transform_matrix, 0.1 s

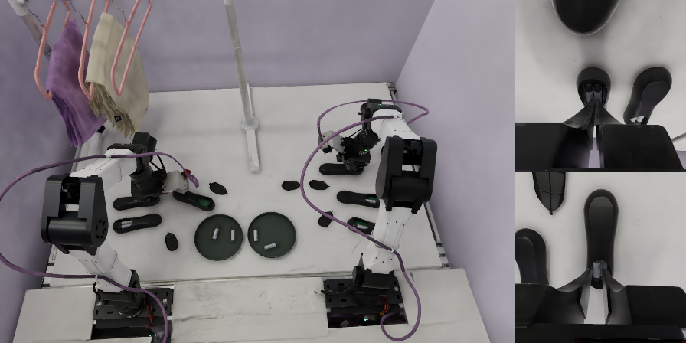R 381 -339 40, 3 33 -94, 100 -3 1, 15. L 305 307 29, 4 -1 -100, -99 -12 -4, 3. Camera -166 -26 967, 50 -1 -86, -5 -100 -1
right matrix: 0.028 0.999 0.025 0.381 0.944 -0.035 0.328 -0.339 0.328 0.015 -0.945 0.040; gripper: 0.015
left matrix: 0.120 -0.992 0.038 0.305 -0.993 -0.120 -0.006 0.307 0.011 -0.037 -0.999 0.029; gripper: 0.003

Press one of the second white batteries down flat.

right matrix: 0.028 0.999 0.025 0.381 0.945 -0.034 0.326 -0.339 0.327 0.015 -0.945 0.040; gripper: 0.025
left matrix: 0.152 -0.988 0.019 0.302 -0.988 -0.152 -0.033 0.299 0.035 -0.014 -0.999 0.058
